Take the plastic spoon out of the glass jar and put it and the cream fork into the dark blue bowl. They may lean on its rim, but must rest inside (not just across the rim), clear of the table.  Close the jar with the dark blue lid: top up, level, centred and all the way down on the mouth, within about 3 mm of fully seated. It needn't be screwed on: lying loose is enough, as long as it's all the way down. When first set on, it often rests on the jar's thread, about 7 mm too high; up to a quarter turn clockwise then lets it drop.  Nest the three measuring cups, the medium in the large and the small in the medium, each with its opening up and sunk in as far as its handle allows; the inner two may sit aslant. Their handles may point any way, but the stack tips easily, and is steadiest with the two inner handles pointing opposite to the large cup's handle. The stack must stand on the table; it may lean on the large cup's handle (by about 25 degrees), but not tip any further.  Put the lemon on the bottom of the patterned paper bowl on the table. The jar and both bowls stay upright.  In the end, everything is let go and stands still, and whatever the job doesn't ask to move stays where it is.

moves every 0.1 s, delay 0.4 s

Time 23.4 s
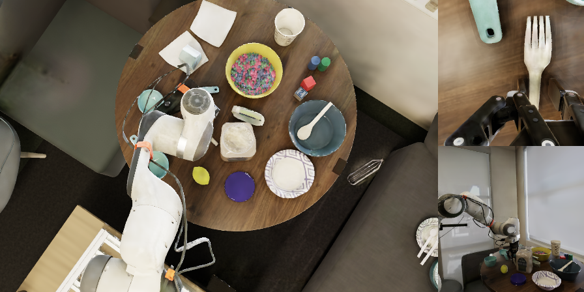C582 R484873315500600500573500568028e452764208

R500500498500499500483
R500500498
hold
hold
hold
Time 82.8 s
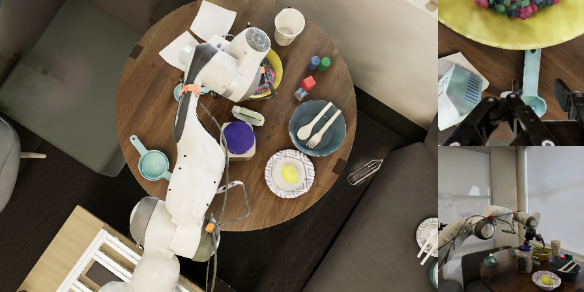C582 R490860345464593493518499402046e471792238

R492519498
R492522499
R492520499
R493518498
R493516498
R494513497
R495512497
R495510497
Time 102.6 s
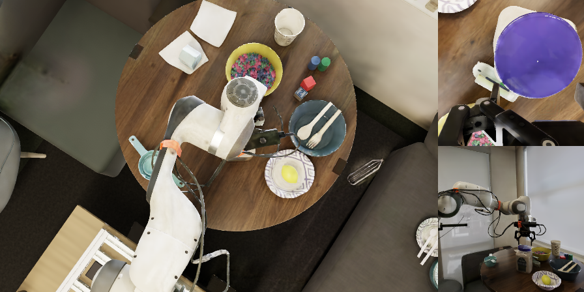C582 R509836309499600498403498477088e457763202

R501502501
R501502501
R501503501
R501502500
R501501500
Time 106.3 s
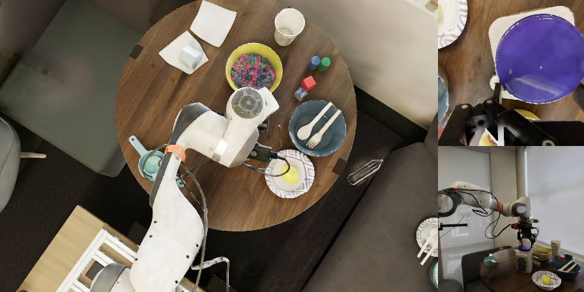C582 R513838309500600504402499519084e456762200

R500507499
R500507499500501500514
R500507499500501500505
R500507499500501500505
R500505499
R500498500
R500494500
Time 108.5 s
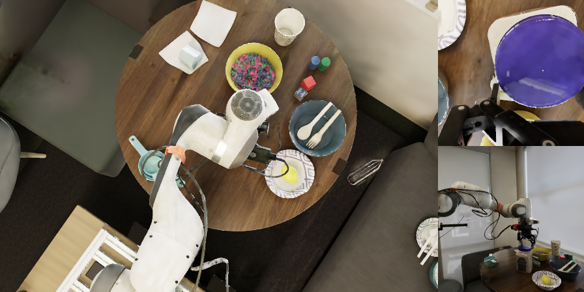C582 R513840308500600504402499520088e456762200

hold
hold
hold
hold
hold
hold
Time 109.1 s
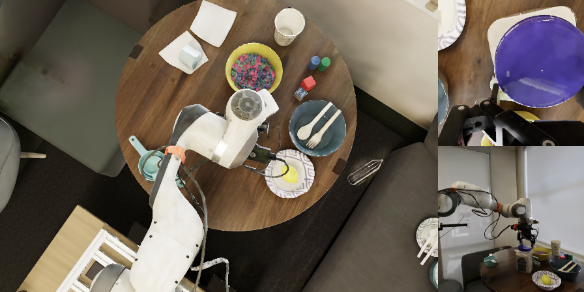C582 R513840308500600504402499520088e456762200

hold
hold
hold
hold
hold
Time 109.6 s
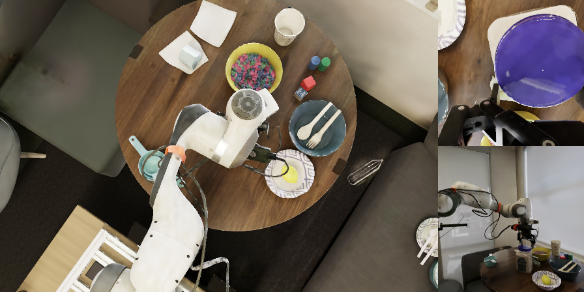C582 R513840309500600504402499520088e456762200

hold
hold
hold
hold
hold
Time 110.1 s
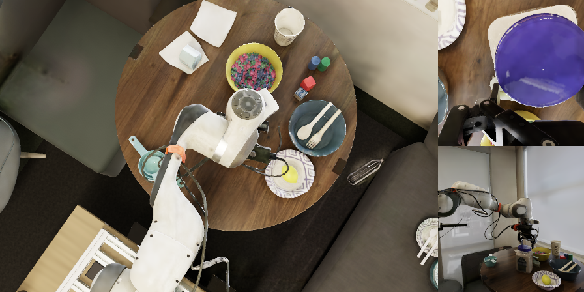C582 R513840309500600504402499520088e456762200

hold
hold
hold
hold
hold
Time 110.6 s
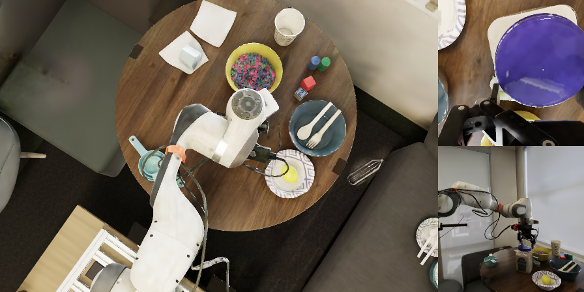C582 R513840309500600504402499520088e456762200

hold
hold
hold
hold
hold
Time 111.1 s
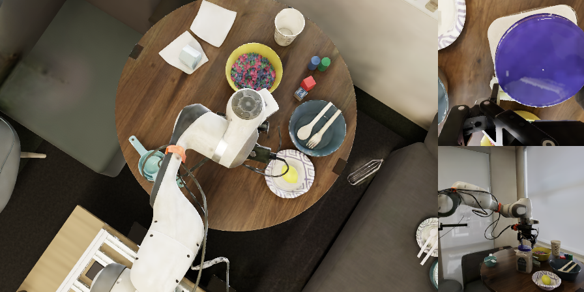C582 R513840309500600504402499520088e456762200

hold
hold
hold
hold
hold
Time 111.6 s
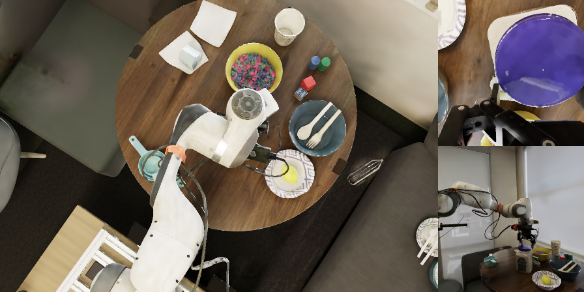C582 R513840309500600504402499520088e456762200

hold
R500500499500500500485
R500500499500500500485
R500500499500500500489
R501500499500500499489
R501500499500500499489
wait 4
R498500500500491500490
R495501500500483500490
R493501500500476500490
R492501500501472500490
R491502499500470501490
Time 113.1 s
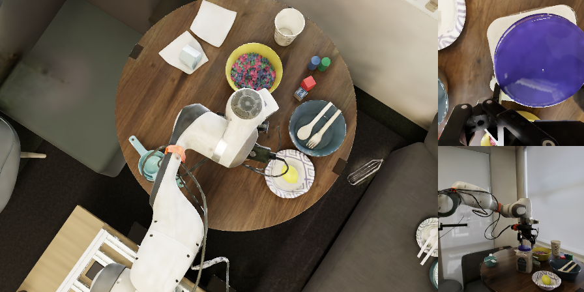C582 R513840309500600504402500520084e456762200

R490504498500470501490
R490505498500469501490
R490505497500469502490
R490505496501469501490
R490505496502469501490
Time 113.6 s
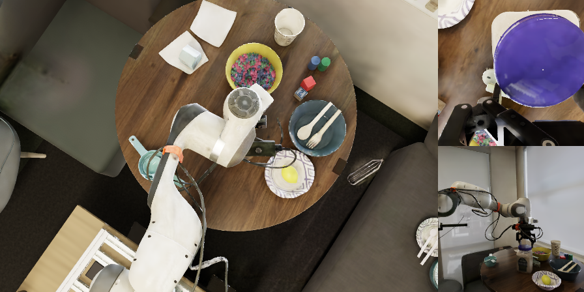C582 R511839309501600504400501494084e456762200

R491506496504470501490
R491506497506471500490
R493507498507479500490
R495508499508487500490
R496508500507493501490
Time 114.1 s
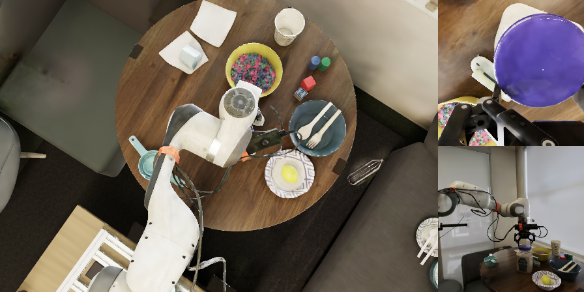C582 R509839308500600503408501460084e455762199

R497507500506495502490
R497508500505496503490
R497508500504497503490
R497509500503497503490
R498508500502498503490
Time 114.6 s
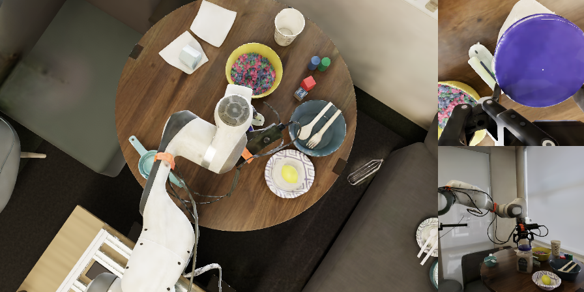C582 R507839308502600507417506444084e453761196

R498508500501498502490
R498508499
R498508499
R498508499
R499508499
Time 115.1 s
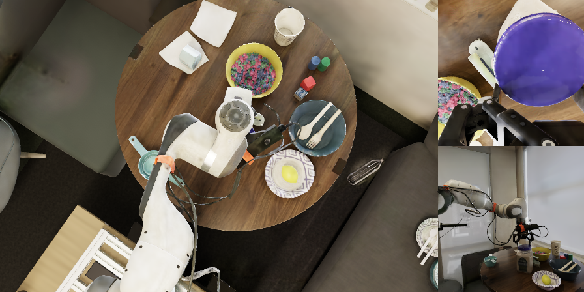C582 R507839308501599511418507443084e452760194

R499508499
R499508499
R500508500495501502490
R501509500491503504490
R503509501491511504490
R505509502491519504490
R507508503493526503490
R508508503494529502490
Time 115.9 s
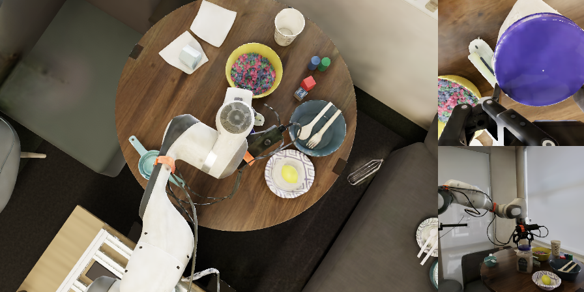C582 R507839308500599511419507442084e452760194

R508508503494530502490
R509508503494530501490
R509508502494530501490
R509508502494531501490
R509508501494530501490
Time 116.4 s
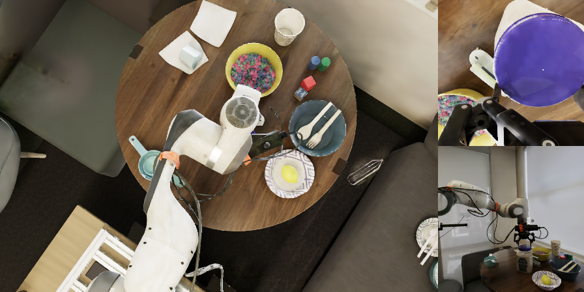C582 R509839308498600509408502461084e454761197

R509508500494529500490
R507508500494521500490
R504508500495513500490
R503507500495507500490
R502506500495505500490
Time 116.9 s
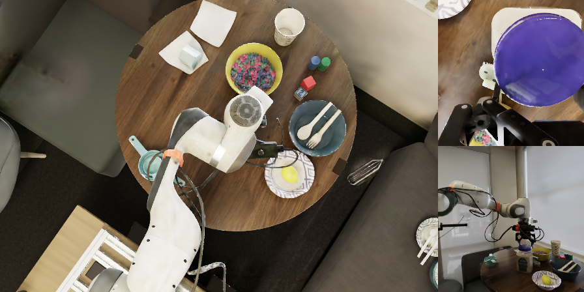C582 R511839309499600509400500494084e455762198

R502505500495504499490
R502505500495503499490
R501505500495502499490
R501504500496501499490
R501504500496501500490
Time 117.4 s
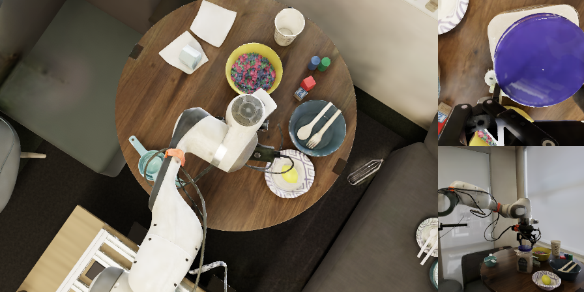C582 R512840309499600508400499507084e455762198

R501504500496500500490
R501504500496500500490
R501504501496500499490
R501504501497500499490
R501504501
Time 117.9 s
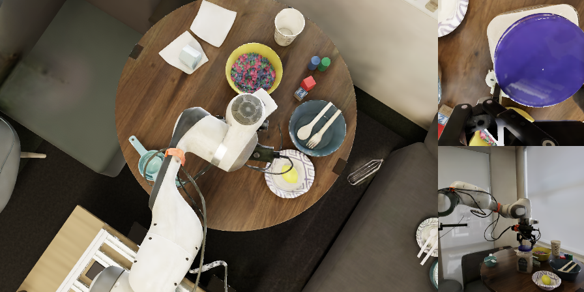C582 R512840309500600508400499509084e455762199

R501504501
R501504501
R501505500496500500490
R501506500495500500490
R501508500494500500490
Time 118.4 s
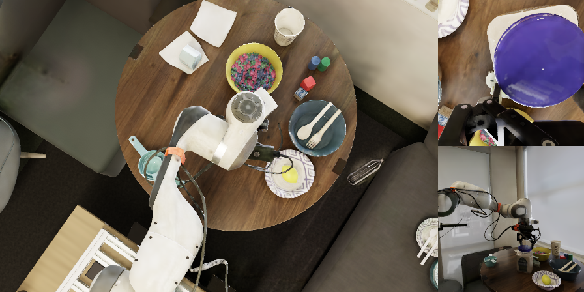C582 R512840309500600506400499509084e456762199

R501509500494500500490
R501509500495500500490
R501509500496500500490
R501509500497500500490
R501508500497500500490
R501508500
R501508500
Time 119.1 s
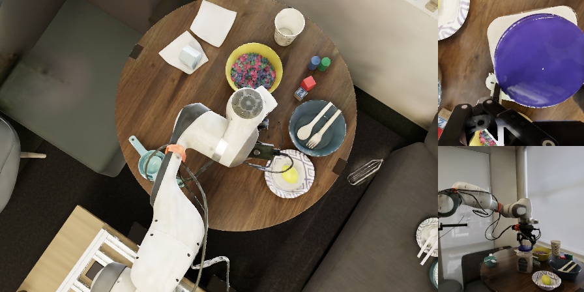C582 R513840309499600504400499509084e456763201

R501508500
R501508500
R501508500
R501508500
R501508500
R501508500
R501508500
R501505500
R501502500
R501502500497500500514
R501502501
R501502501
R501500502
R502494502
R502490503
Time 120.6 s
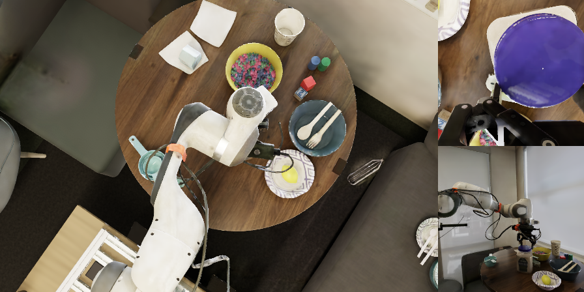C582 R513841309499600502400499509087e457763201

R501488503
R500490502
R499494501
R499498499
hold
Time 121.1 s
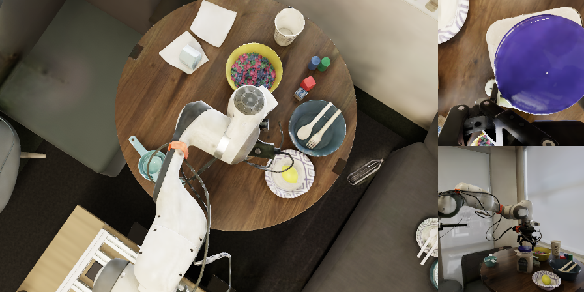C582 R513843308499600500400499509088e458763203

R500501498
hold
hold
hold
hold
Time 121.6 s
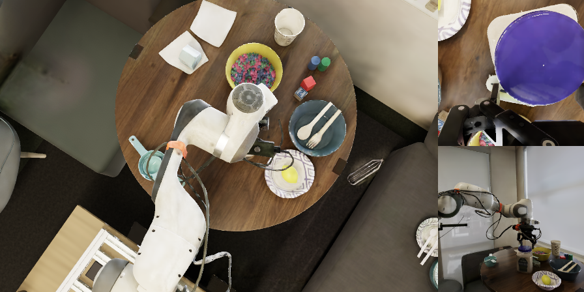C582 R513841309499600500400499509088e458763203

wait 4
R500501508
R501500517
R502490525
R503480532
R504460530
R505443527
R505453521
R504470517
R503490514
R503501513
R502504512
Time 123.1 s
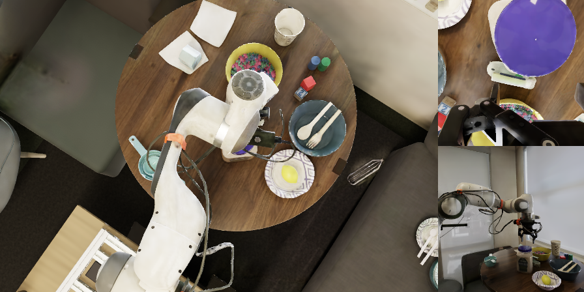C582 R513830314500600501400500509088e459765207

R502503511
R501500509
R501498506
R501497503
R500497500
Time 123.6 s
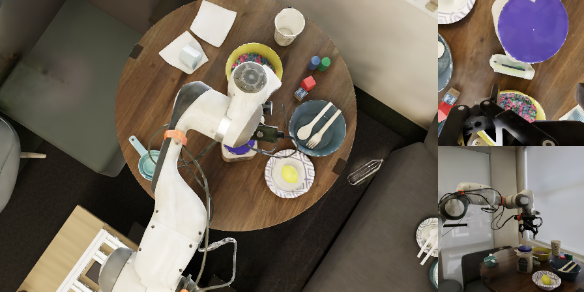C582 R513825316500600501400500510088e460766209

R500498499
hold
hold
R500501498
R500501498
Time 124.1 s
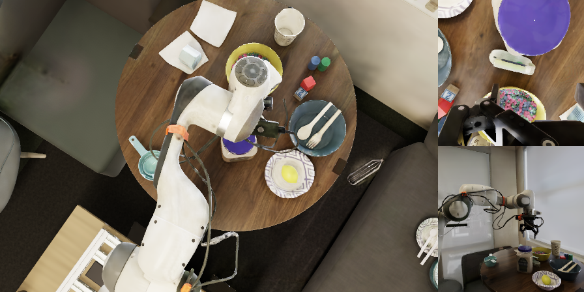C582 R514825319499600500400499509088e462768211

R499501498
R499501498
R500501498
R500501498
R499501498
R499501498
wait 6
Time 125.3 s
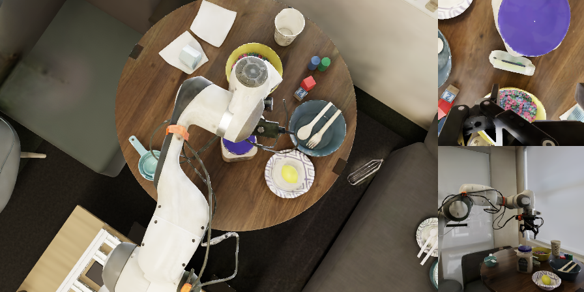C582 R514825318499600500400499509088e462767211

hold
hold
hold
hold
hold
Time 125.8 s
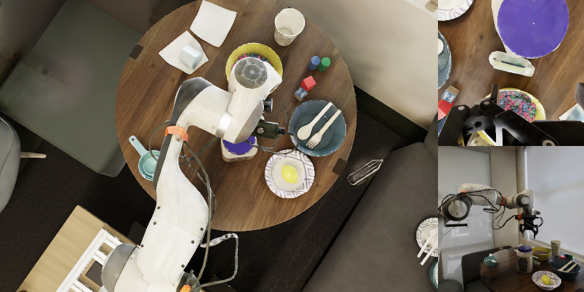C582 R513825318499600500400499509088e461767211

done
